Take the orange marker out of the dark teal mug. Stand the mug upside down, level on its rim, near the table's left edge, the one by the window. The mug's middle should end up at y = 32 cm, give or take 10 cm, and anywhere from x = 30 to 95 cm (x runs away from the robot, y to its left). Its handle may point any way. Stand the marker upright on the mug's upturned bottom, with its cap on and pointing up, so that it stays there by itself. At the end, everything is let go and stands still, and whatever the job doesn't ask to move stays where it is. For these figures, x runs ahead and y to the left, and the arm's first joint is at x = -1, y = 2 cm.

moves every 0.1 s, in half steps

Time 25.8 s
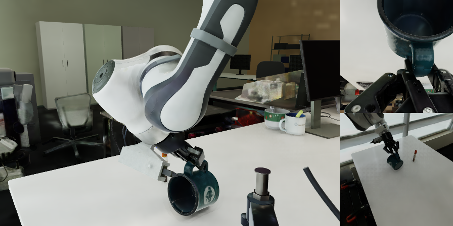C512 R518571421553569549432501573026e559444344

R490506506506500494490
R492508508506498496490
R492506508504498496490
R494506508
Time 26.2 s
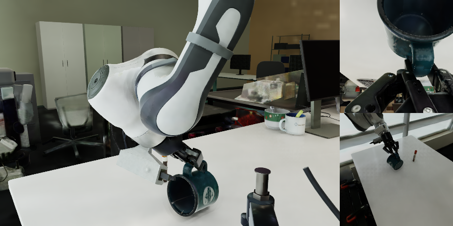C512 R518571421554568550432501573026e558445344

R494506508
R496506508
R496506508
R496506508
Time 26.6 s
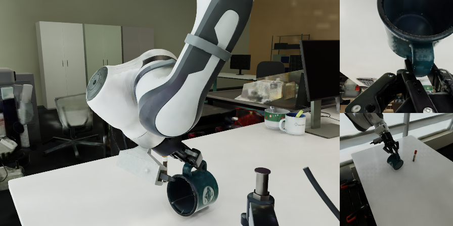C512 R517572421555567550432501573026e557446344

R496506506
R498506502
R498506500
R500504500
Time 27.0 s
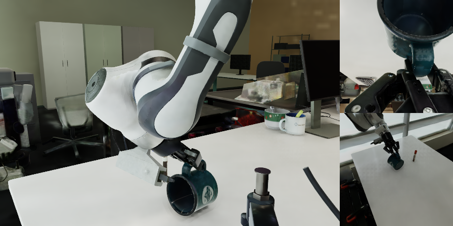C512 R517572422555566551432501573026e557446344

R500504500
R500504500
R500504500
R500504500
R500504500
R500504500
R500504500
R500504500500500502514
R500504500500500502511
R500504500500500502511
